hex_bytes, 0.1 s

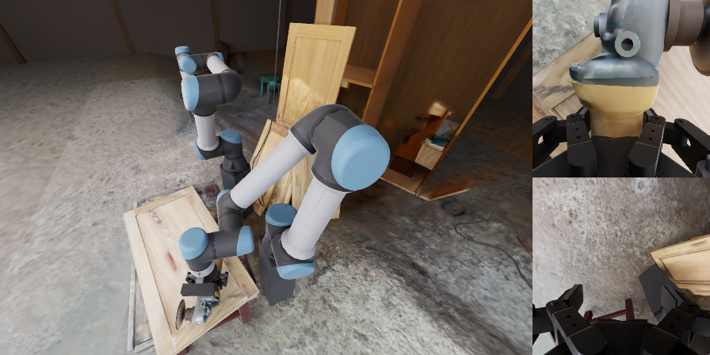R -440 520 1280, 0 100 1, 100 0 9, 85. L -193 776 305, 0 100 0, -100 0 -1, 48. Camera 842, 0 66 75, 100 0 0

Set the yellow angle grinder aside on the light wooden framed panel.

80080080080080080000580080181A800800800E6F
